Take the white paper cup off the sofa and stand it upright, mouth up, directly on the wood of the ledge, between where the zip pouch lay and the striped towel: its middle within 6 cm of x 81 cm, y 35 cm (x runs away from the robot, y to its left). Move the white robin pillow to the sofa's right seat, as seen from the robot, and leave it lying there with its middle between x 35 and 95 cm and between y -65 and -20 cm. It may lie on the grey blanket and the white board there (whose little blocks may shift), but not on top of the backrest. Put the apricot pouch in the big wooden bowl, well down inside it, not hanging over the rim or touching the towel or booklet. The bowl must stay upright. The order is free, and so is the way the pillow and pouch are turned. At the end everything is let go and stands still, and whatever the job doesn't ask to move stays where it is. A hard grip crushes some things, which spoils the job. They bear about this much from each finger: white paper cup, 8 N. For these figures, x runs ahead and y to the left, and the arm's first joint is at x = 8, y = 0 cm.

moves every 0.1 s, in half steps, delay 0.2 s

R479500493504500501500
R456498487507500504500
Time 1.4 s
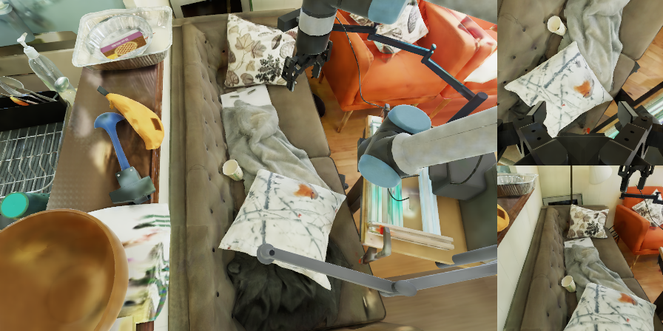C560 R540628391501600497581501559085

R417496475513500507500
R393496467517500509500
R369496457520500509500
R362496455522500509500
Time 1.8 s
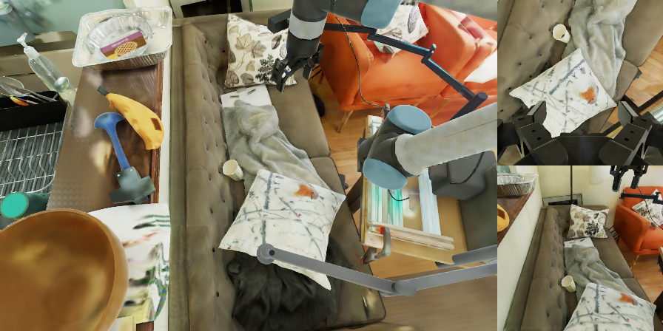C560 R530627388498600502581501559085

R359496455524500510500
R359496455524500510500
R359496455522500512500
R357496455522500512500
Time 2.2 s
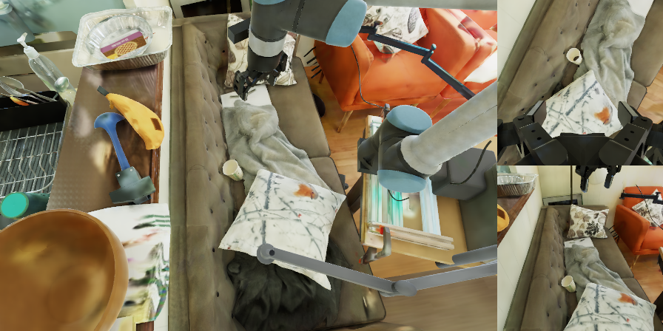C560 R505626380491598517581497559085

R358498457527500513500
R358498457529500513500
R358498457525496515500
R356498458522494515500
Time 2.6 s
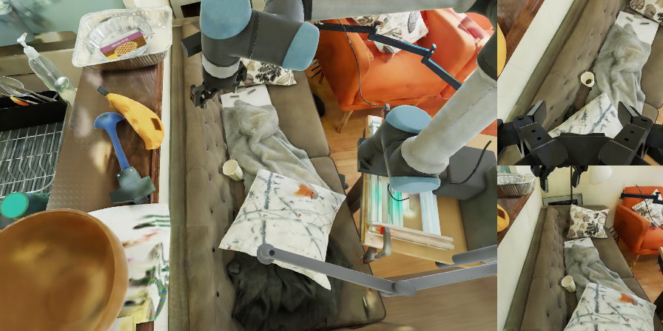C560 R479625372483593532581495558085

R366498462514486514500
R373498464510482516500
R399500473505478514500
R414502477504480513500
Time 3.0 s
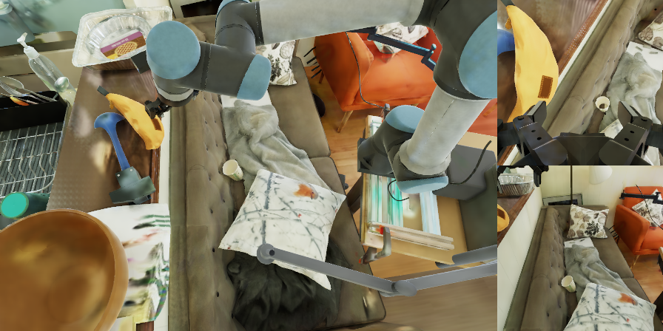C560 R453624365472586542578495562085

R444504488503484509500
R459504489501490507500
R483504494503496503500
R492504497
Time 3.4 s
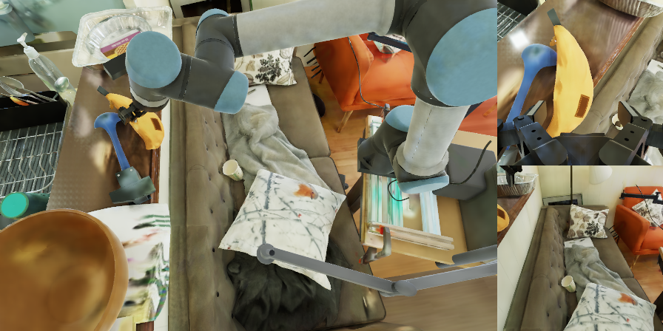C560 R438623362460583540571500570085

R500504500
R500506500
R501506499
R501504499
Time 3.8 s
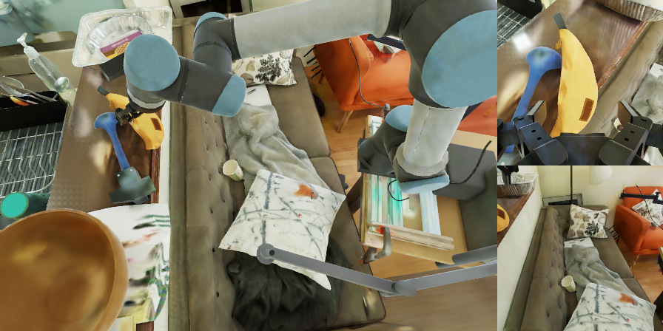C560 R437623361459582541570500571085

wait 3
R491520506
R480540511
R471556519
R470560521500502500500
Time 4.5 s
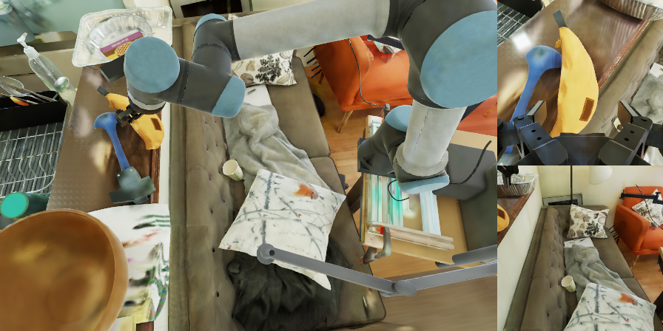C560 R436625362459582541570500571085

R473556524
R476552521
R477546522
R477546522
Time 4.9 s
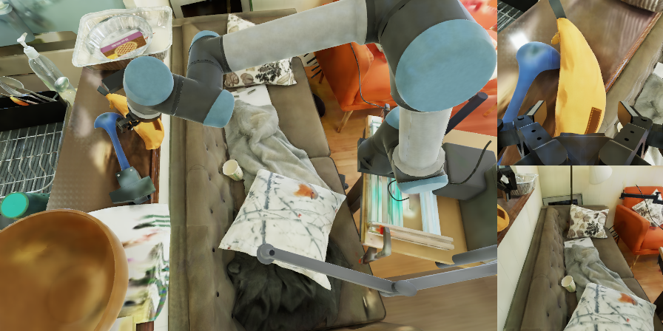C560 R431635365459582541571500571085

R481536521
R486528517
R494514508500500500460
R497506506500500500460
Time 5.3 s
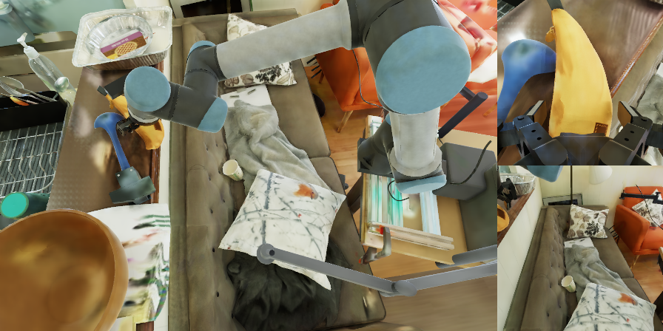C560 R427643369460582541571499571085

R500500503499500501460
R500500503499502501460
R500502503499502499460
R500502503499500499460
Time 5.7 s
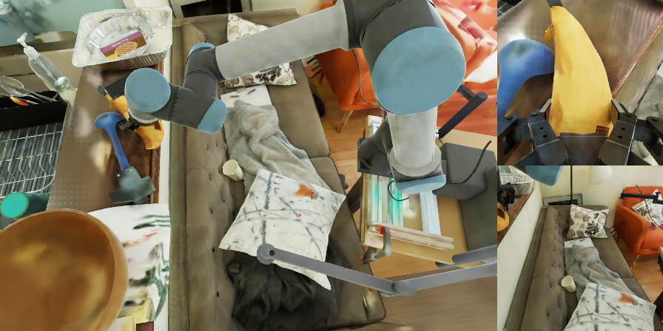C560 R427644369459582541571500571063

R499502501500500500460
R500500500
hold
hold
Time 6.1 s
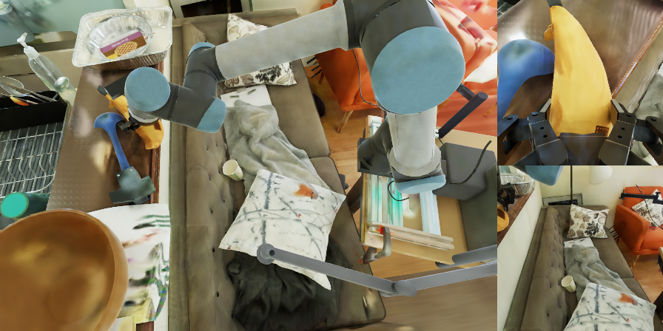C560 R426644369459582541571500571062

hold
R506478500
R508456500
R509434486500498500490
R506424475501494501490
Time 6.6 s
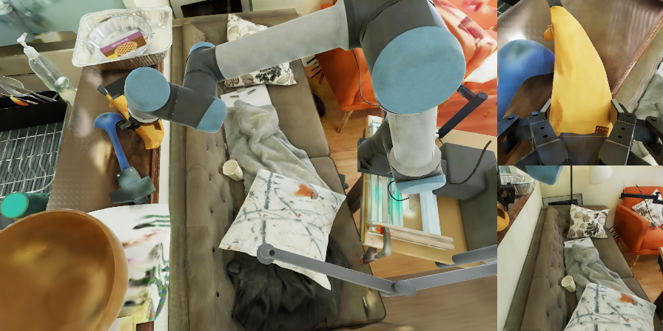C560 R427643369460582541571500570062

R500418439506484503490
R496416412508476503490
R489416382511470503490
R489416377513468504490
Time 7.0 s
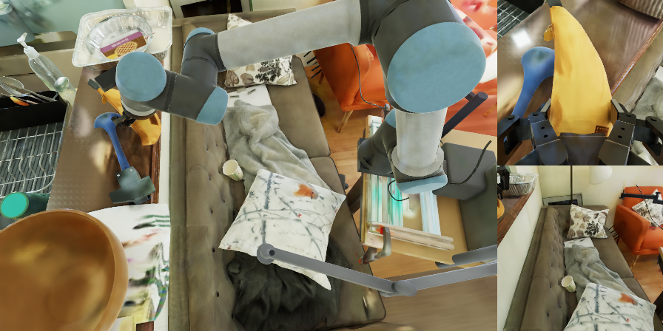C560 R428632363458582540567498575062

R488416370513468504490
R490420371514468503490
R488424370513468502490
R487430368514466503490
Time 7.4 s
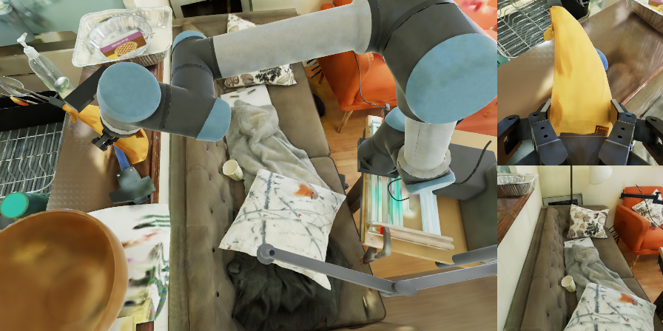C560 R426619340450578537550492586062

R485438364513466502490
R484446363514466503490
R481456360507466504490
R480462358503468506490
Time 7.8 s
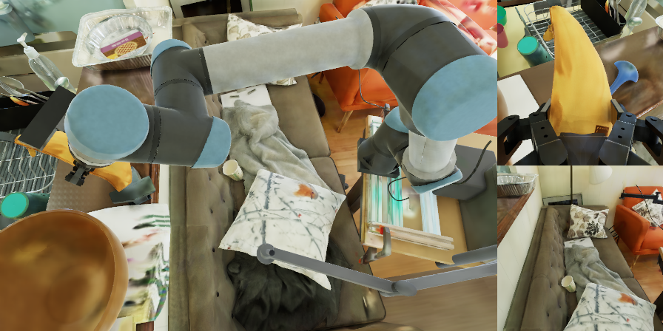C560 R424607316442575532531484594062

R480474355491470508490
R480484355484474510490
R480496367480476511490
R481500379481478510490
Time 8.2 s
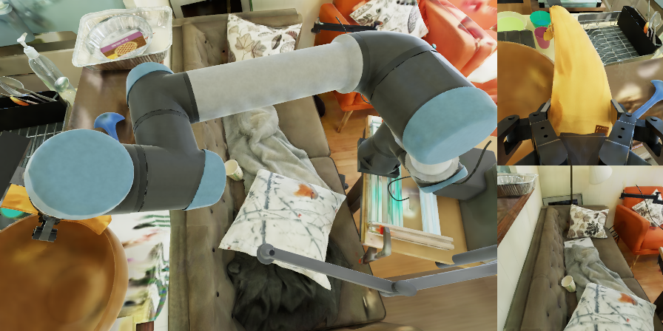C560 R420602290435573519512485598062

R483504405486482508490
R484504421487486507490
R490502449491492506490
R494500462493494504490
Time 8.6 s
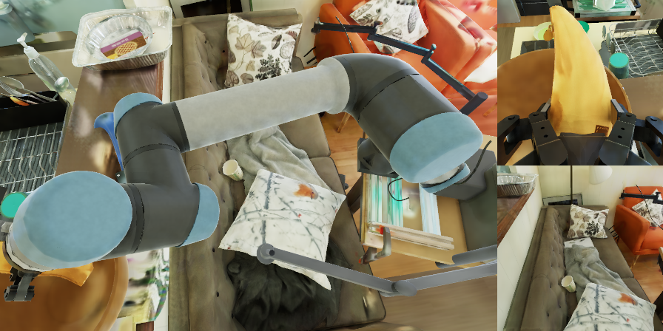C560 R417604270430571502499496600062

R497494483
R499492490
R500490497
R500490497
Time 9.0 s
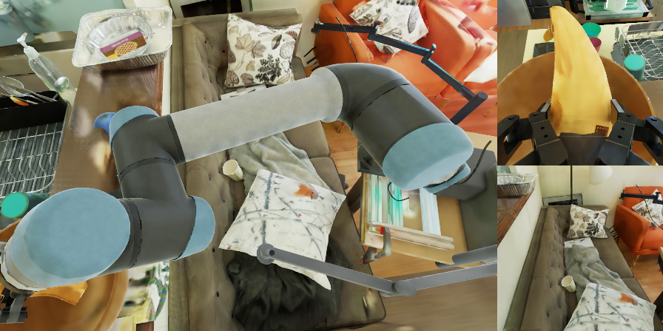C560 R415605264429570497496500600062

R501490499
R501492499
R500494500
R500492500
R500494500
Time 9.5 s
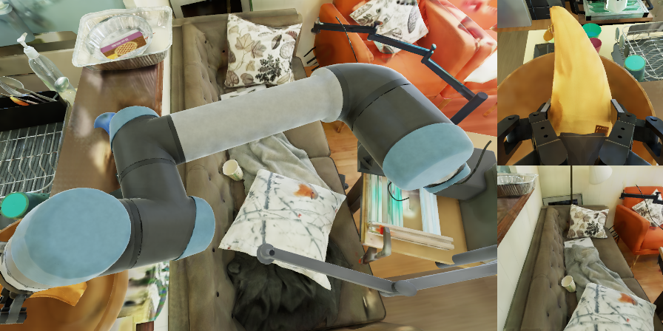C560 R415605264429570497496500600062

hold
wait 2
R497522500501498496490
R494544497503496492490
R487578496503492483490
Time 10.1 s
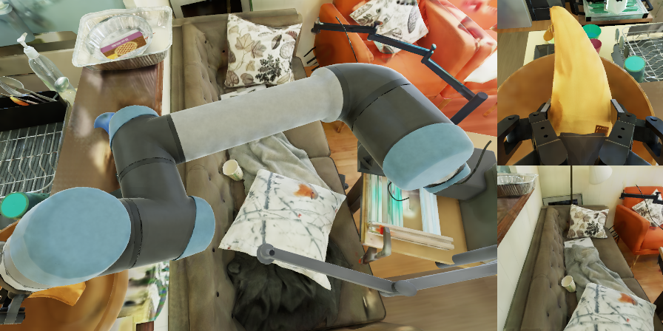C560 R415605264429570497496500600062

R485598495503490480490
R484598498503490480490
R487588498505490482490
R489572500503492483490
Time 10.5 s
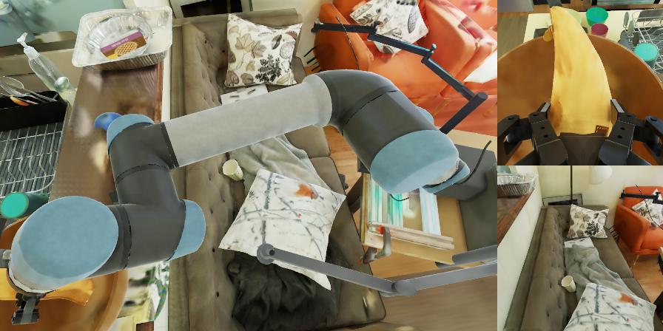C560 R414617263436576495491499600062

R492566500503492486490
R493560501502494487490
R493562501503494486490
R494554503502496487490
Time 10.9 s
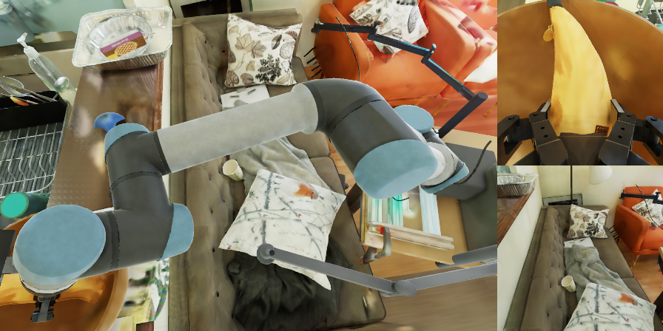C560 R412629262443582493486498599062

R496546501502496490490
R497528503501498496490
R497518503
R499510504
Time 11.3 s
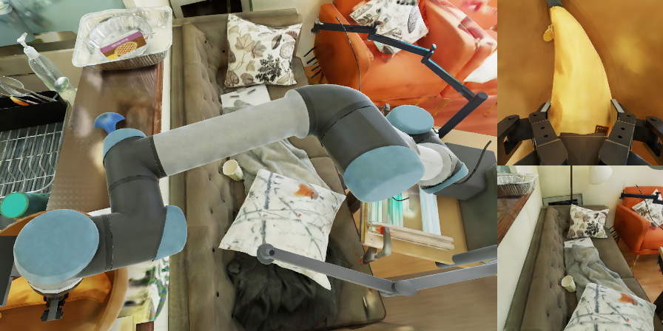C560 R412636262448585493483498599062

R499510501
R499508501
R499506501
R501504501
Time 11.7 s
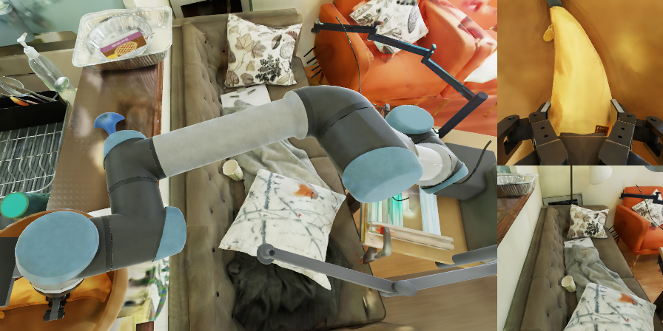C560 R412637262449586493483498598062

hold
hold
hold
hold
R500500500500500500523
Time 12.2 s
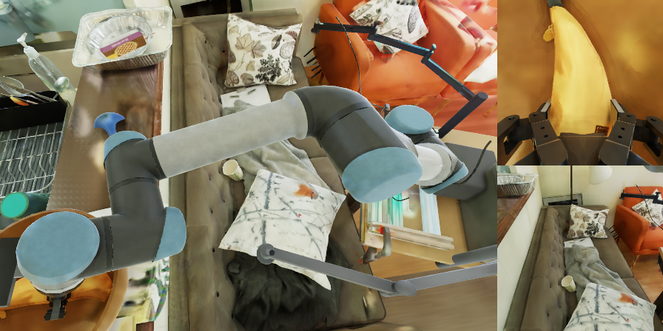C560 R412638263449586493483498598062

R500500500500500500523
R507476502500500500523
R517452503500500500518
R530414505500500500505
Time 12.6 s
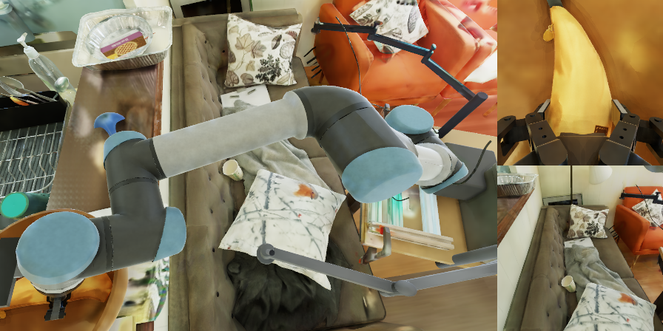C560 R412638263449586493483498598074

R537394503
R546386519
R553392532
R561420569497498511500
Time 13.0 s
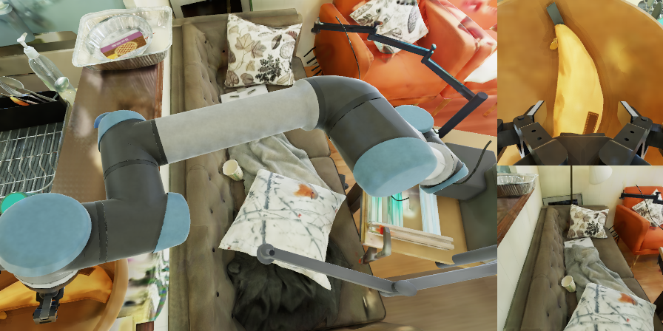C560 R417624264450586493483498598085

R563446594494496523500
R570476624492496527500
R570486630494496525500
R573492636494502517500
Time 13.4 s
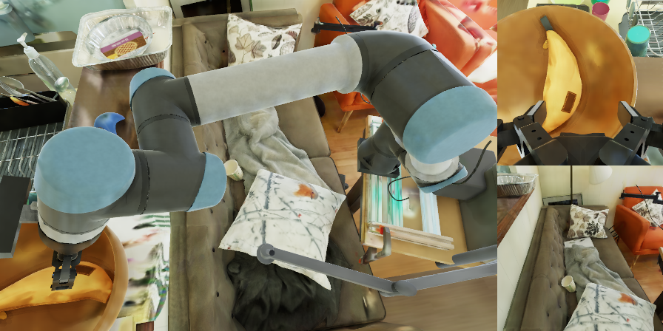C560 R427612277443582491481498598085

R577488634497506511500
R576484624499512499500
R573484616500516494500
R559486593500516492500
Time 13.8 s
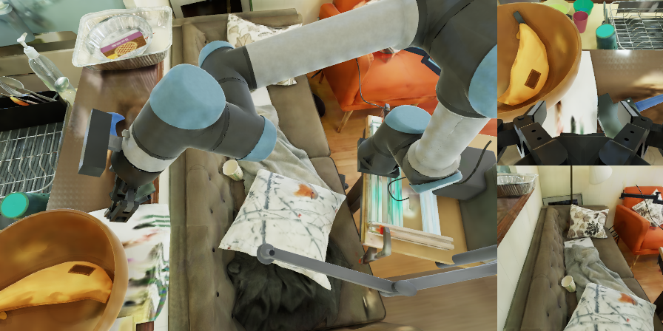C560 R441610302435575489483499599085

R550490577500512494500
R533492549500506494500
R523494536500504497500
R511496514
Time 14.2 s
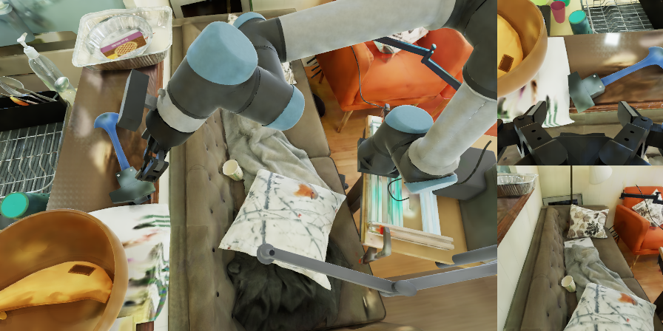C560 R451608318438578495492500600085

R506498506
hold
hold
R515506519502502493500
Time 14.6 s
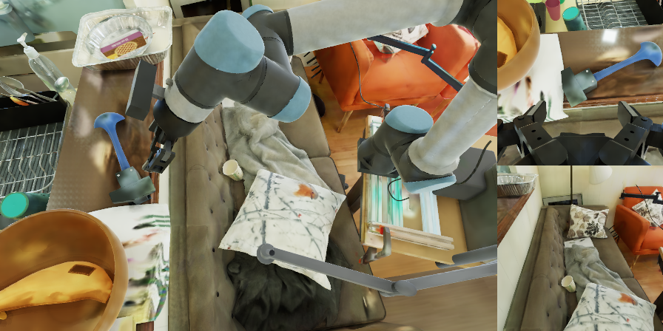C560 R453608321439579496493500600085

R528514537503504489500
R551526570506506477500
R566534589509506472500
R580544609509506463500
R583552612511506462500
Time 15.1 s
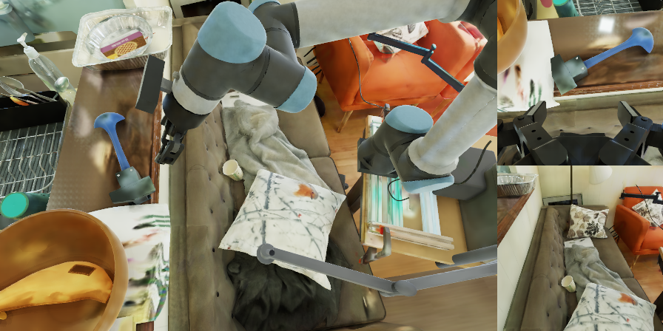C560 R459611329446584499495498600085

R583560615511508459500
R580566612512508461500
R576574610511508459500
R575582606511508459500
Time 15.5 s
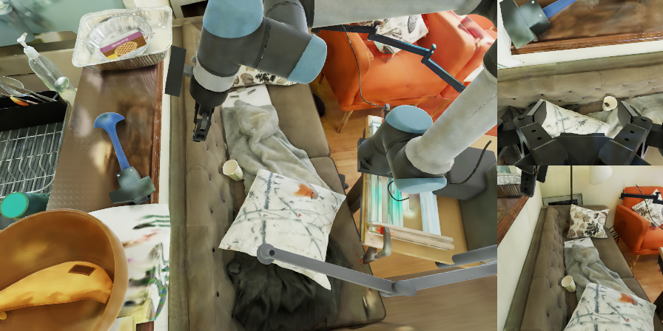C560 R474621350468595507499492600085

R568592602506504475500
R562598596500500492500
R555608589493494513500
R551610584490490524500
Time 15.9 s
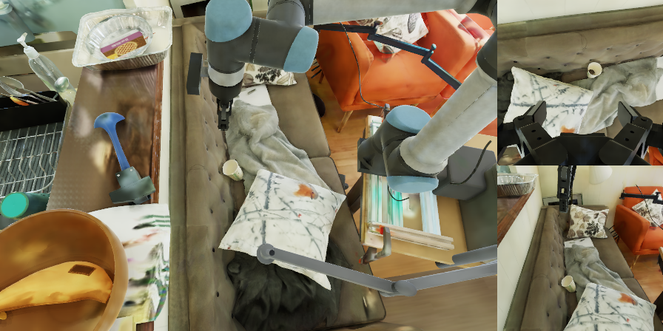C560 R487636369489599513500487599085

R544618577490488530500
R540620573488490528500
R533626566488490528500
R531630561488490528500
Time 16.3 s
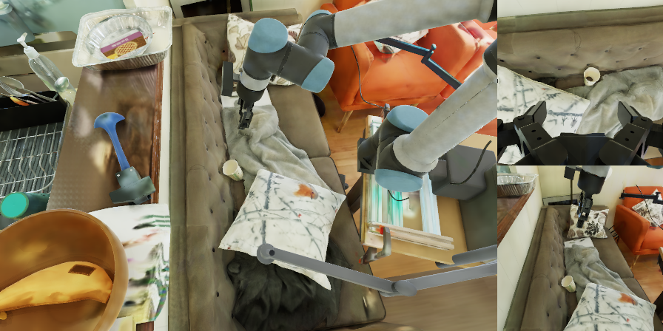C560 R496657384475597506496492600085

R529634558488490528500
R527636557487490527500
R526638556487490527500
R523638553487490527500
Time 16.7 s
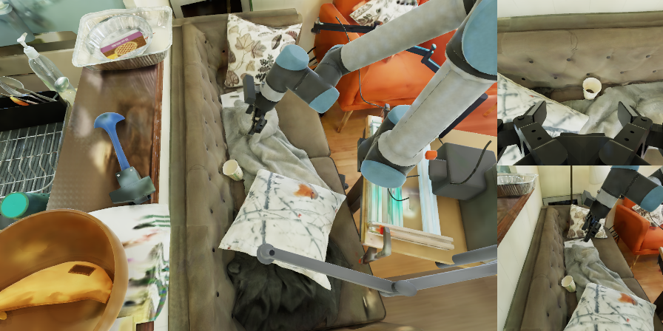C560 R502680395458590497490499600085

R520640547487490527500
R516642546487490527500
R509644538488490528500
R506646535488490528500
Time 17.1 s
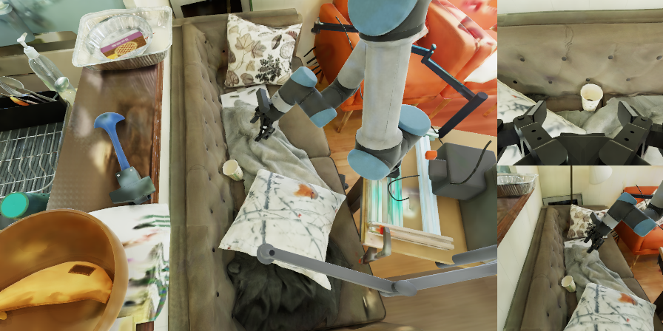C560 R506705405443581487484504599085

R500648528493494518500
R495650527496496507500
R487650521
R483650517
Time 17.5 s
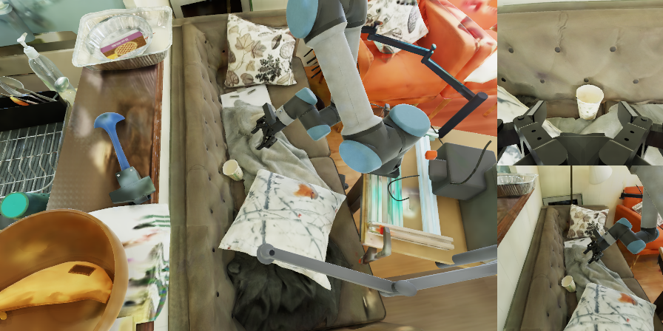C560 R507732411433571479478507597085

R480636508
R479626504499498501500
R482600501
R484584498
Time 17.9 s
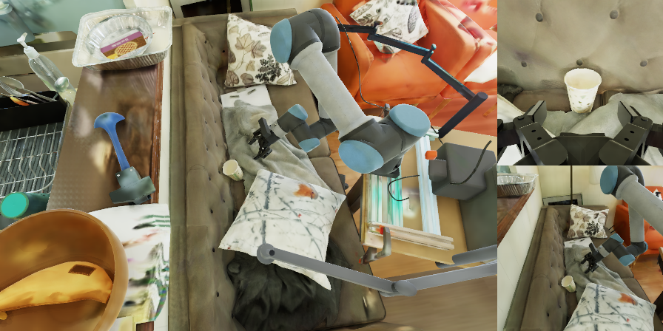C560 R503757414433571479477508597085

R490554496
R493538496
R497516497
R499510499
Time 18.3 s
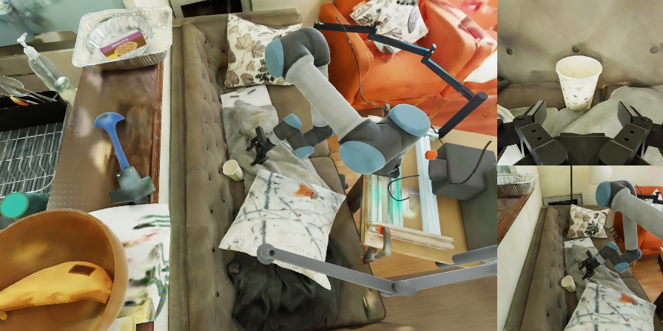C560 R501771414433570478476508597085

R500504497
hold
R500502497
R501502499
R501502499
R485520493497496500500
R466538488494492497500
R448556481492486497500
